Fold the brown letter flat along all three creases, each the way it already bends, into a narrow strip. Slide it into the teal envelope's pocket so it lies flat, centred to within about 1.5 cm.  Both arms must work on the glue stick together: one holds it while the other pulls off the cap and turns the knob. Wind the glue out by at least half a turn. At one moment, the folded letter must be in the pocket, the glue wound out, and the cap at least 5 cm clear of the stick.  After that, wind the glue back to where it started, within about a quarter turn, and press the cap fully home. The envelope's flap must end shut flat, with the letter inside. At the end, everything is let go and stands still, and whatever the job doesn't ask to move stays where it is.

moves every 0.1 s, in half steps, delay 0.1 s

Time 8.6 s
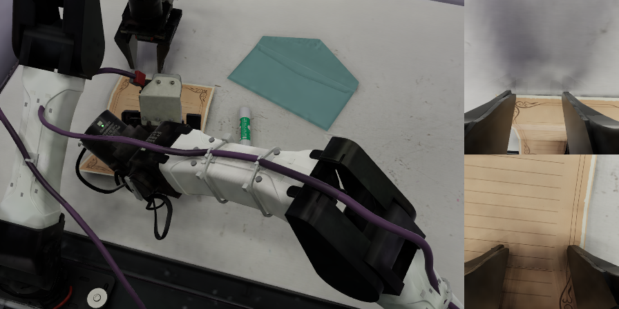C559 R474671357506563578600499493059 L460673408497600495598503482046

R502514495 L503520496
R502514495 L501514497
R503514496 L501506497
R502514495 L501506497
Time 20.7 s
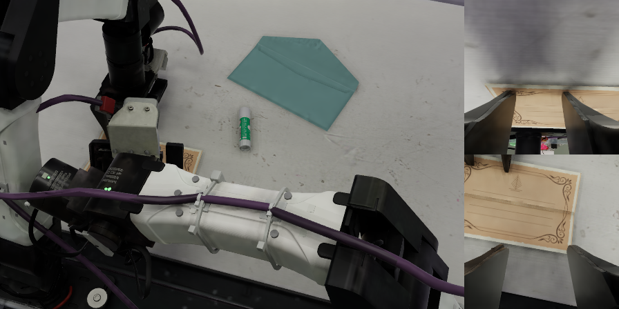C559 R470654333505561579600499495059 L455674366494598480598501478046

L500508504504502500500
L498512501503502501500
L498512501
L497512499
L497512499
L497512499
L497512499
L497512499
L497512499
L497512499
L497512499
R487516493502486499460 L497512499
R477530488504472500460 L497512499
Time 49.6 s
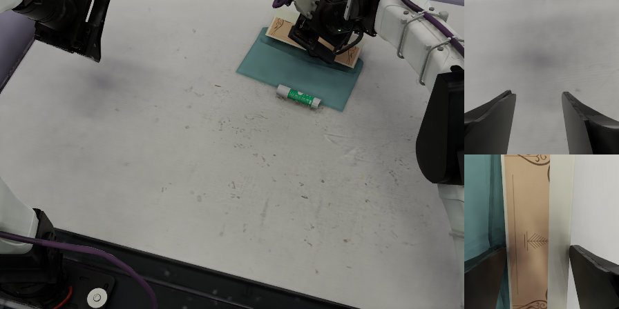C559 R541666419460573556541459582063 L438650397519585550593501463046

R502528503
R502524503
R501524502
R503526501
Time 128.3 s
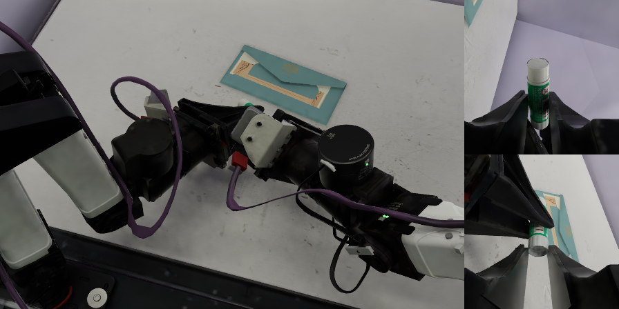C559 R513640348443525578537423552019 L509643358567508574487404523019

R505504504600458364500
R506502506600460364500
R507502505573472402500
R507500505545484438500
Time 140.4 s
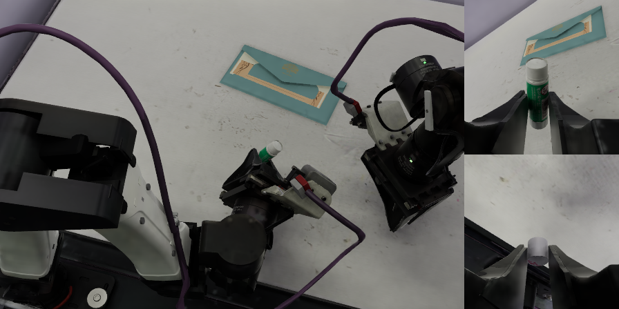C559 R560648319482598501587515547019 L514645340532500595580553473019

R453382499493494536490
R438398507491494537490
R424428520490496535490
R414452527486496533490
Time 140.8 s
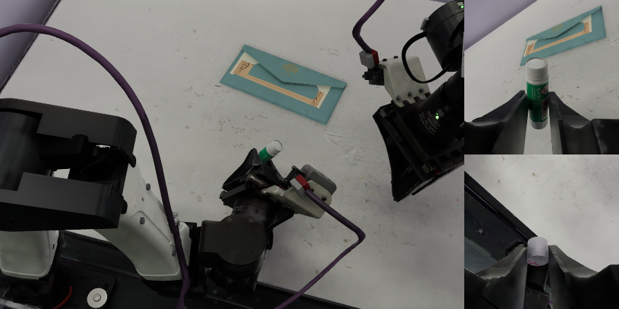C559 R554634322470595501584526548019 L514645340532500595580553473019

R421468523489498529490
R413472528492498527490
R408476533495500528490
R406476541498500529490
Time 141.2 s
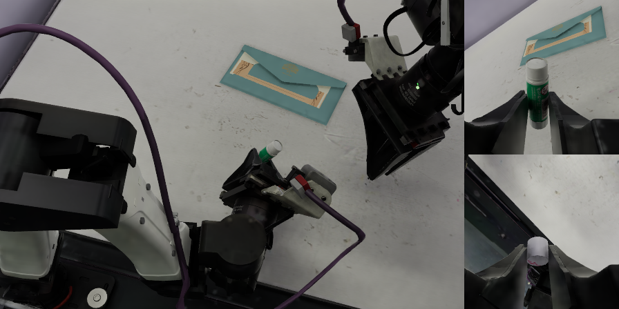C559 R543632328460592496581537546019 L514645340532500595580553473019

R400482547497500531490
R401482549500502532490
R414482544502500531490
R419484536504500528490
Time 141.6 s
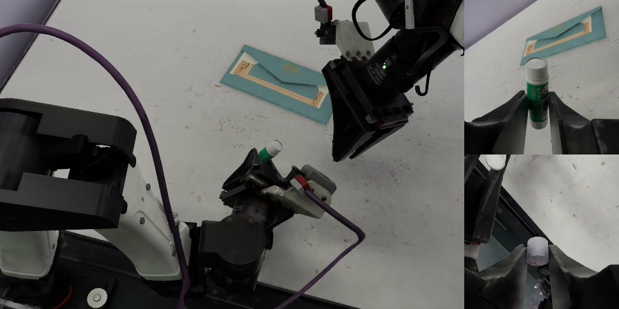C559 R534632334453588494578544544019 L514645340532500595580553473019

R428484531504498523490
R430486530505498520490
R435488527505498518490
R444488522504498516490
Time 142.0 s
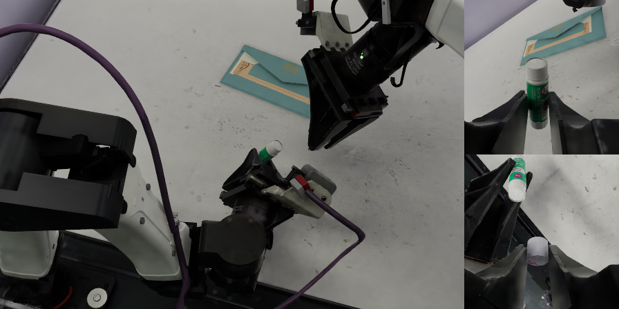C559 R528633338449586495577548543019 L514645340532500595580553473019

R456486516505498513490
R461486513505496513490
R463490507505496513490
R460496506505496513490
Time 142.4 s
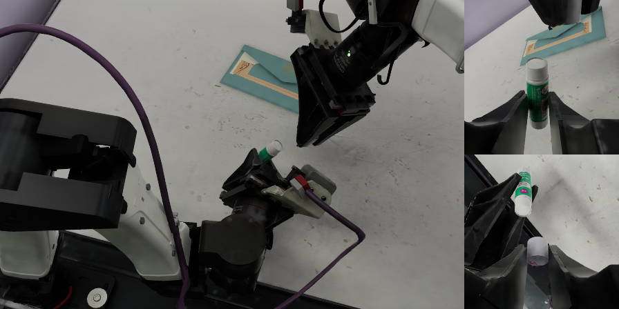C559 R525634339449586495577549542019 L514645340532500595580553473019

R460500506505496513490
R461504504504496511490
R466504501501496511490
R472502500501496511490
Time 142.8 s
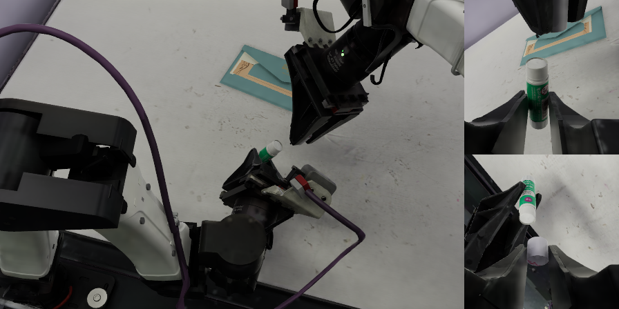C559 R523634340448585497576549543019 L514645340532500595580553473019

R476500498501496511490
R478500498500494509490
R477498497500494509490
R478494498501494511490
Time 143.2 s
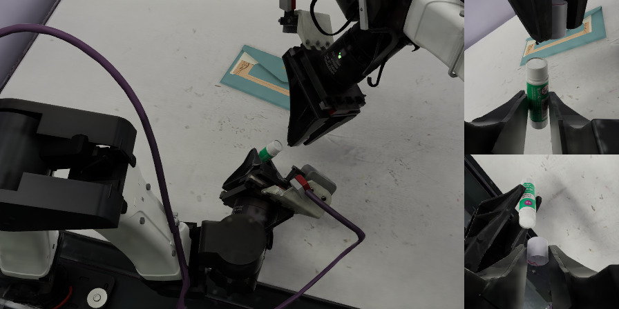C559 R522635340447585496576549543019 L514645340532500595580553473019

R478494498500496509490
R484496500501496506490
R491498500
hold
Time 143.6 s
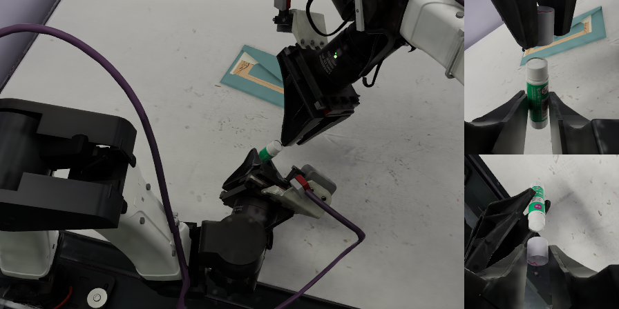C559 R520634339444583495573552544019 L514645340532500595580553473019

hold
hold
hold
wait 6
R499502503
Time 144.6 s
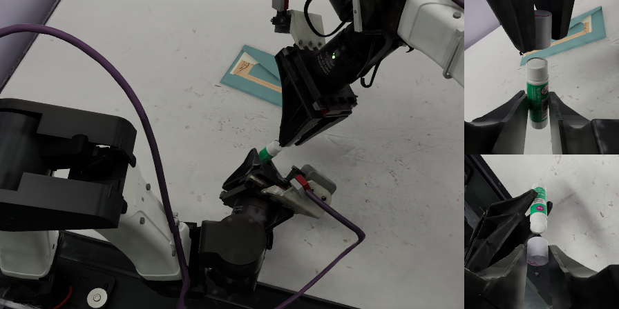C559 R519634340444583495573552544019 L514645340532500595580553473019

R497506504498500501490
R495510503
R490514503
R489516501
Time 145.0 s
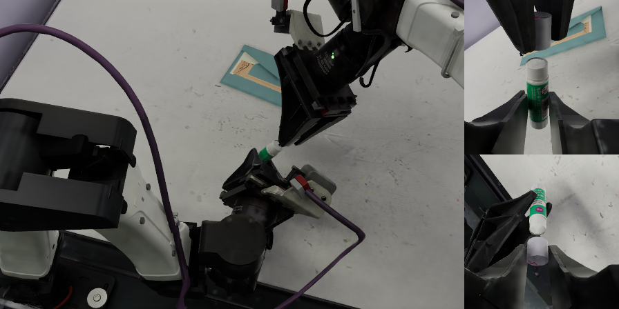C559 R519635340444583495573552544019 L514645340532500595580553473019

R486516499
R485520497
R484524493
R488530491
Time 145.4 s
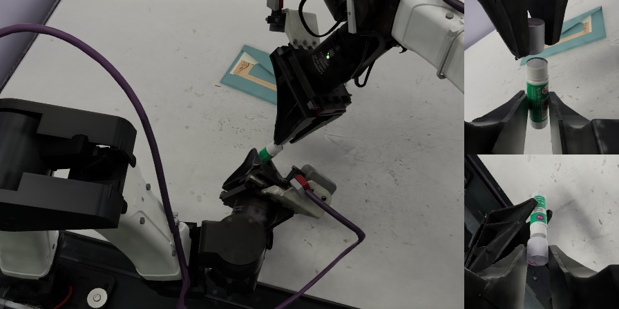C559 R517636341443582496572552546019 L513645340531500595581553473019

R488532491
R488526495
R490520499
R493514499
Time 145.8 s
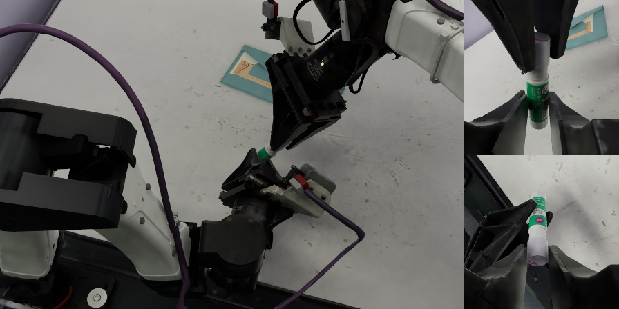C559 R517638340444583495572552545019 L513645340531500595581553474019

R495512498
R495512498
R495512498
R495510498
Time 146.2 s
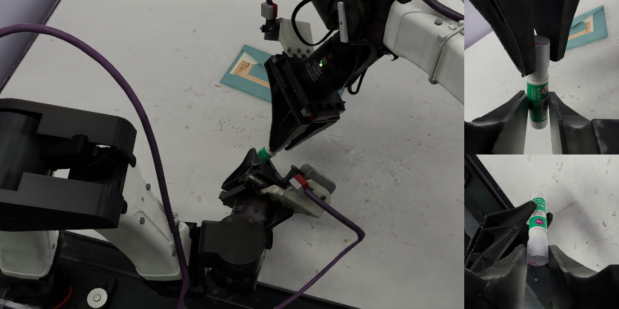C559 R516639340444583495573552544019 L513645340531500595581553474019

R497508499
R499506498
hold
hold
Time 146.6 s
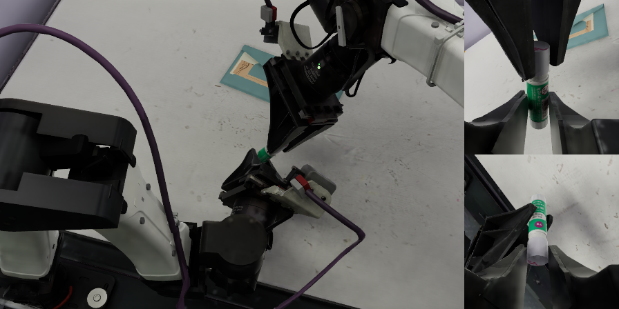C559 R516640340443582495573553543019 L513645340531500595580554474019

hold
hold
hold
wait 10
R499506498499498498490 L510486497500504491490
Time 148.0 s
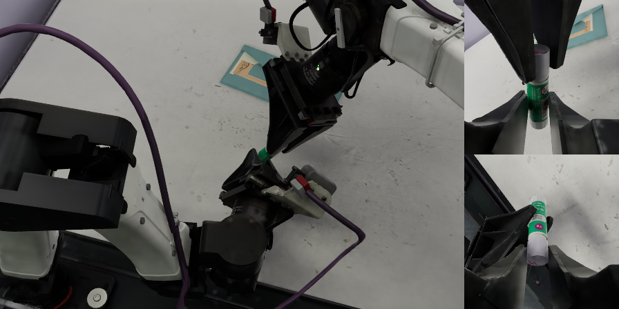C559 R516640340444582495573553544019 L513645340531500595580554473019

R494514497 L519476494500508484490
R491522496498496497490 L529464491501512477490
R487530493496496497490 L539452487499516470490
R484540493494494497490 L547444485498520464490
R481548490493494495490 L556432482499524457490
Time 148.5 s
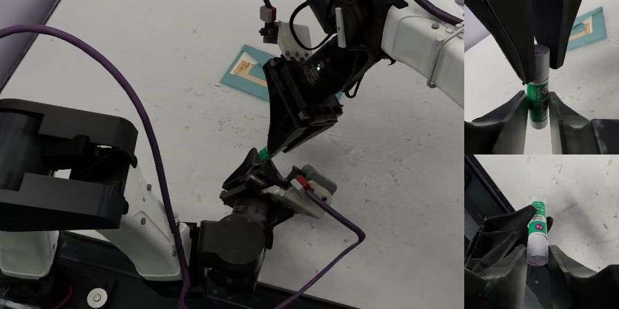C559 R516640340444583495573552544019 L514644340532500595580553473019

R476556490491492496490 L566422479499528450490
R474564487490492494490 L576410476499532445490
R475564489483504494490 L576410476499532445490
R477564488475516491490 L574410477499532445490
R478564489467526491490 L574410477499532445490
R480566488462534489490 L574410477499532445490
R481566490460538490490 L574410477499532445490
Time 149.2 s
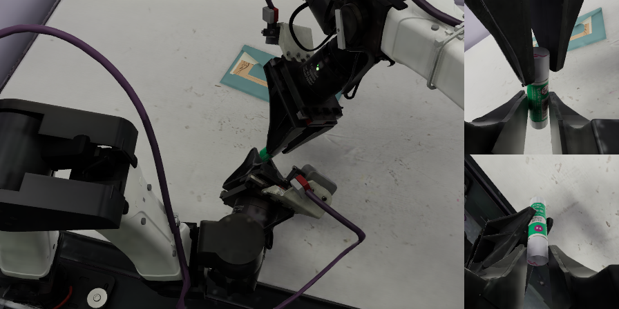C559 R516640339445583496577553535019 L514644340532499595581553473019

R483564491457540490490 L572412478500532447490
R482564489463530491490 L572412478500532447490
R482564489470520492490 L572412478500532447490
R482564489475512493490 L572412478500532447490
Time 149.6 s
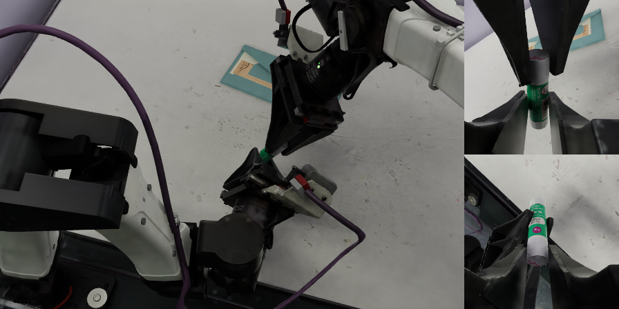C559 R516640340445584496582554519019 L514644340532499595581552473019

R482564489478506494490 L572412478500532447490
R482564489481504495490 L572412478500532447490
R482564489481502495490 L572412478500532447490
R483556491482502496490 L562426479500526454490
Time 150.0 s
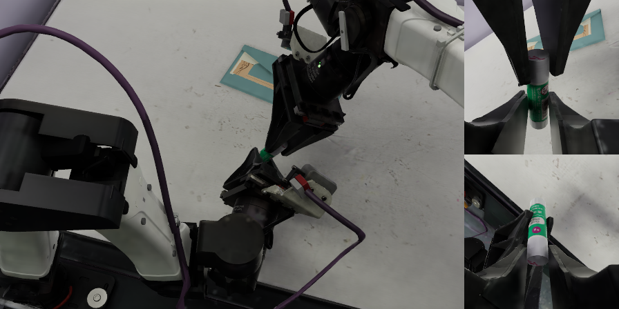C559 R516640340445584496582554516019 L514644340532499595581552473019

R487548493485502497490 L550438483499522462490
R488540495486504499490 L541450486499518470490
R491532496486504499490 L531462490499512478490
R492526498487504501490 L523472492499510482490
R495522498487506501490 L518480495499506487490
R495518498488506502490 L511486496500504491490
R495518498488506502490 L511486496500504491490
R496514500489506501490 L507490496499502494490
R496512500490506503490 L503496498500502496490
R497508499490506503490 L500500500499500498490
R498506501490506503490 L496504500499498503490
R498504501490506503490 L494508501500496504490
R498502501491506505490 L492510502498496505490
R498502501491506505490 L492510502498496505490
R498502501490506503490 L492510502498496505490
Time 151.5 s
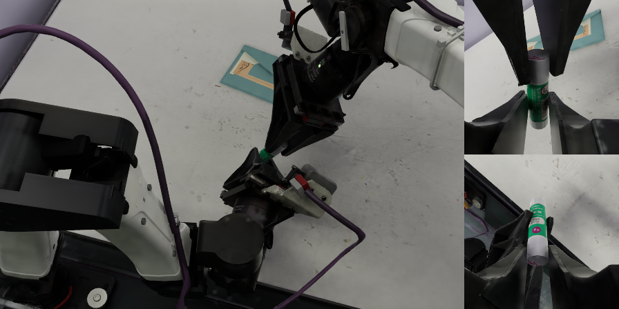C559 R516640340445584496582554516019 L514644340532499595581552473019

R498502501490506503490 L491510500499496507490
R498502501491506505490 L491510500499496507490
R498502501491506505490 L492510502499496507490
R498502501491504505490 L492508502499496507490
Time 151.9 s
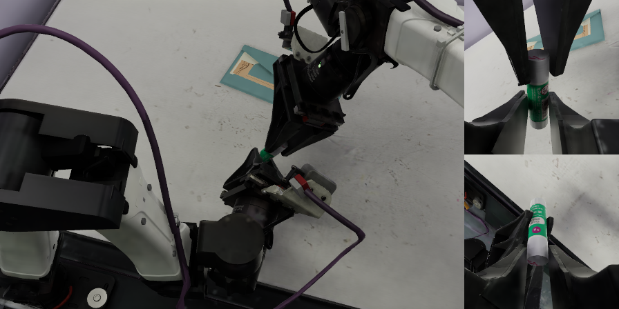C559 R516640340446584496583554514019 L514644340532499595581552473019

R496500500493502504490 L492508502501496506490
R496498500496502505490 L494504501501496506490
R497494499 L494502501
R497494499 L496502500
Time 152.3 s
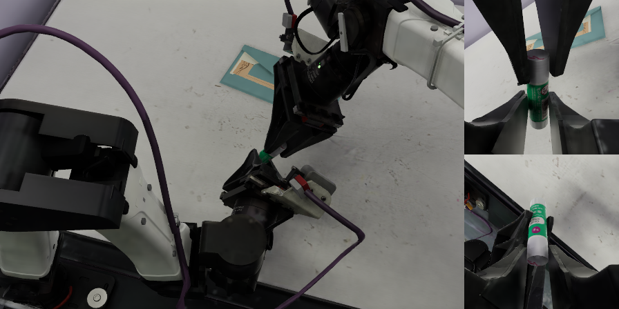C559 R516641340445583495583555511019 L514645340532500595581552473019

R497494499 L496502500
R497494499
R499494498
R499494498
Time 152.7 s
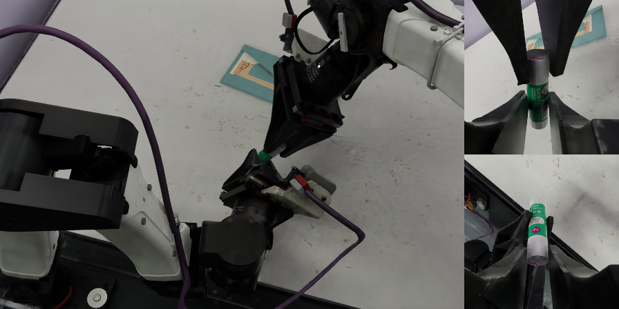C559 R515641340444583495582556511019 L513645340531500595580553474019

R499496498
R499496498
hold
hold
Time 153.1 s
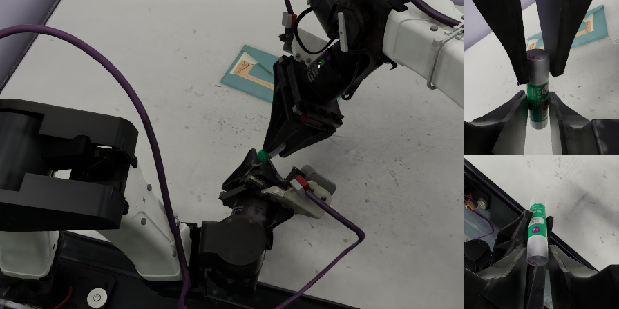C559 R515641340444583495582556511019 L513645340531500595580554474019

hold
hold
hold
hold
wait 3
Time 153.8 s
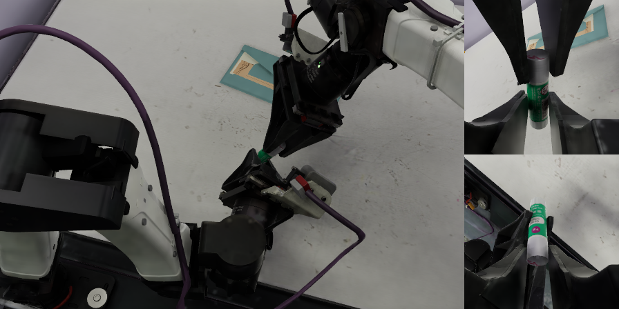C559 R515641340444583495582556511019 L513645340531500595580553474019

R502496499500498500538
R503494498500498500538
R519472501500500500535
R539454508
R567446508515502487500 L500494500
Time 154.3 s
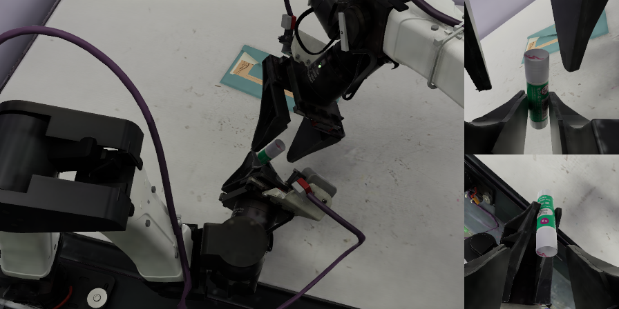C559 R516637339441581492580559509056 L513646340531500595579555474019

R588452501527504478500 L500492500
R592466488531502473500 L500492500
R598480475536504466500 L500492500
R604498469538506461500 L500494500
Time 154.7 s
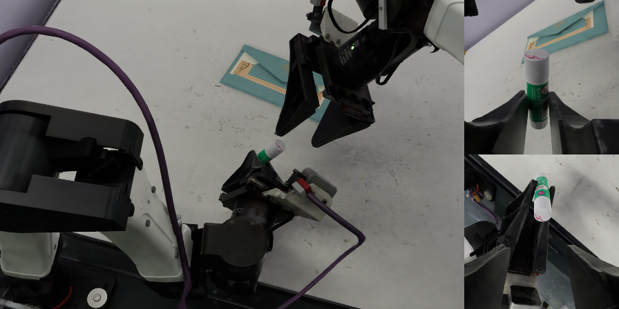C559 R525628337443582502582556514056 L513646340531500595579555474019

R593518478533506461500 L500492500
R596522487538506461500 L500494500
R597520494542508460500 L500492500
R594522495538508462500 L500494500
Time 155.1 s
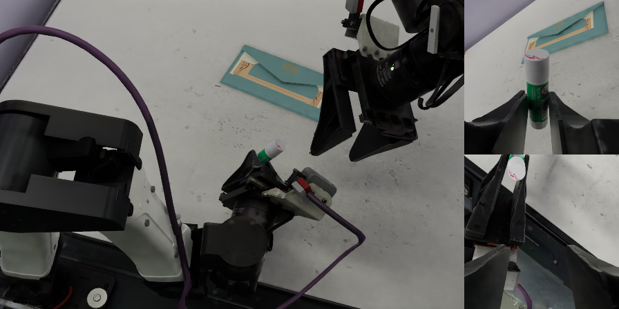C559 R536628329453587513588545518056 L513646340531500595580555474019

R599516493542510460500
R601512496545510461500
R597516496540510461500
R598514498538510461500 L524508519495504503490
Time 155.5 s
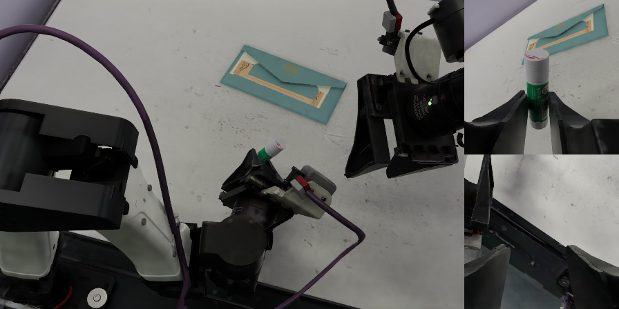C559 R547628322463588528592532521056 L513645340531500595580554474019

R597512501538510461500 L547516535489508504490
R599516497538510461500 L570520550483510507490
R606514493538512458500 L579524563476512507490
R609508489541512459500 L577534564470514508490
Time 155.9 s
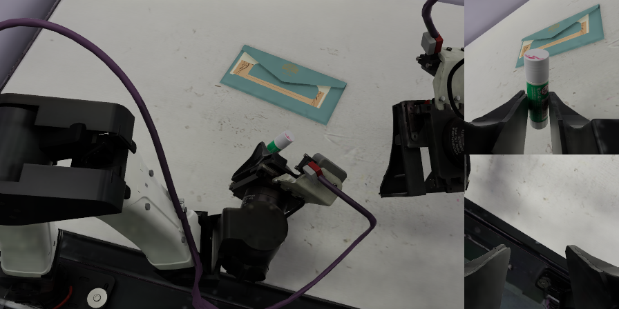C559 R558628315473586544596519523056 L521647347532507594579553469019

R603506495538512461500 L566542557469514510490
R580506508527510466500 L556554558460512511490
R556508522516508471500 L548564560454510512490
R537510530510506476500 L533558543462508510490
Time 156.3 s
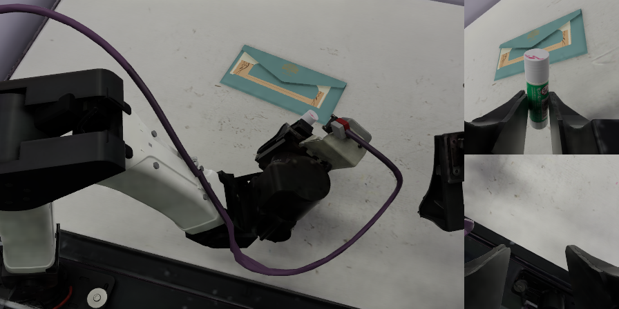C559 R566626312479581555597509523056 L528649356535520591577549459019

R533514530506508478500 L520564539458504512490
R530512529505508481500 L510576534452502513490
R529512527505508481500 L505576538447496512490
R527510524505508484500 L495570544445490508490
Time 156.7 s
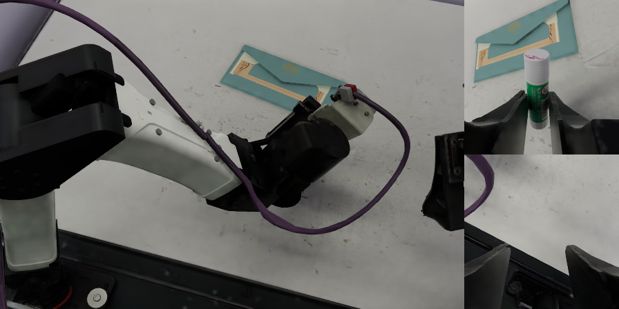C559 R567628313482582555597506523056 L531655364535539586576542450019

R523506517504508486500 L482568533442486507490
R518500511504506491500 L475568521442486507490
R512498505503504494500 L468564513442484507490
R505500502 L465558511441480506490
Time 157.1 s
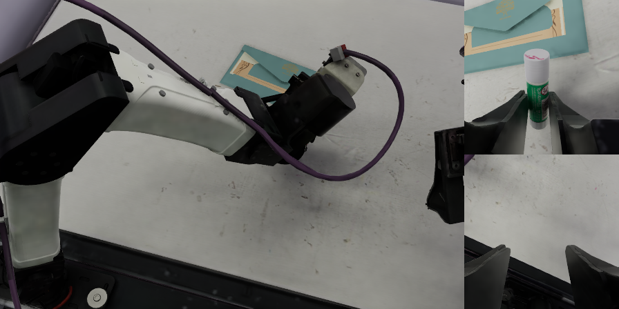C559 R569628316488581557598500520056 L528660370528559576580529448019

L462552505443478505490
L459546500445476504490
L456542495445474504490
R498502497 L453538490445474504490
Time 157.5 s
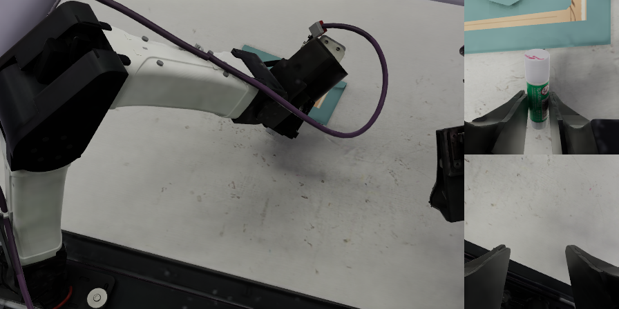C559 R570628316490581557598499519056 L522663372520576562586517452019

L454530487446470503490
L454526484449470503490
L454520480449468503490
L455518477449468503490
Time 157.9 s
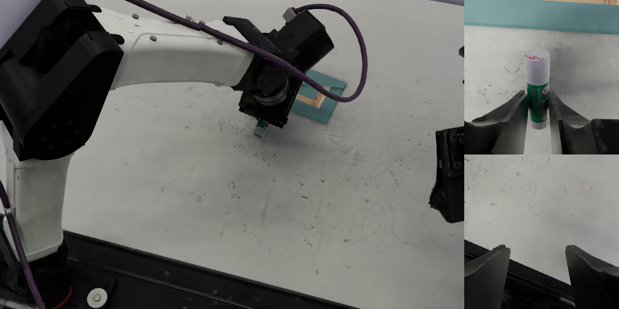C559 R570629316490582557598499519056 L516664372513588547593506463019

L452516476449466503490
L451514475449466503490
L465524478461474504490
L479536482472484504490
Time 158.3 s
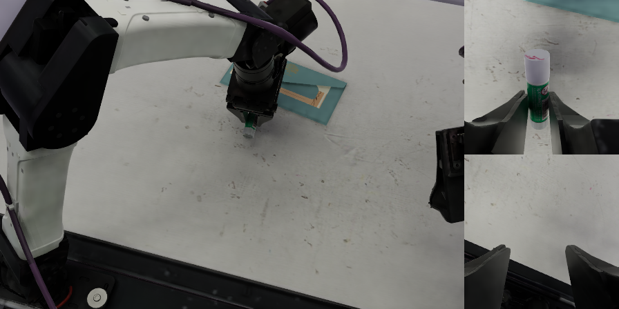C559 R570629316490581557598499519056 L509664371508595530597499478019

L489544485482494505490
L497544490487498505490
L496544493491500505490
L495546496491500505490
